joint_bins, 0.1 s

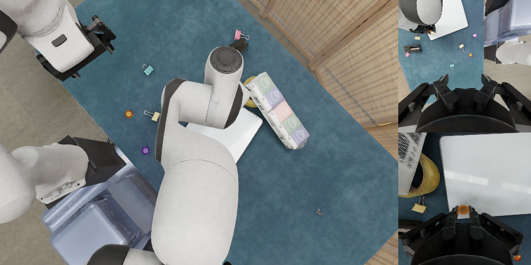R joints 24 37 10 -104 -10 138 70, 543 97 39, -2 -3 -100, -97 -24 2, 27. L joints 3 -43 5 -150 4 107 51, 323 298 332, 0 1 -100, -100 1 0, 85. Camera 376 -20 841, 7 8 -99, 78 -62 0

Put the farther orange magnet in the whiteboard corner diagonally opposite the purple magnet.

128 128 128 128 128 128 128 174 128 128 128 128 128 128 128 255
